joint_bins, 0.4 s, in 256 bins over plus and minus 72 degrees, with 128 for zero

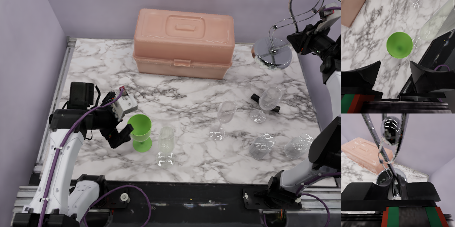R joints -19 91 81 -2 -44 -12, 479 -352 330, 90 42 -15, 43 -90 5, 10. L joints -2 53 51 -58 38 48, 198 217 186, 37 -63 -68, -87 -49 -2, 91. Camera -170 86 936, 49 -3 -87, 0 -100 3

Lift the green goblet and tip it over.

147 120 135 120 140 130 0 128 128 128 128 128 128 255
